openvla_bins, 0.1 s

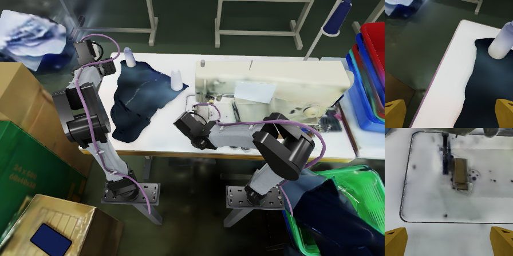R 35 -14 895, 7 -29 95, 100 0 -7, 71. L -392 -256 924, -25 -33 91, 95 -28 16, 75. Camera 838, 0 -50 -86

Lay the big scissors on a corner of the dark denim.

139 129 128 127 127 127 189 123 131 122 125 127 125 208
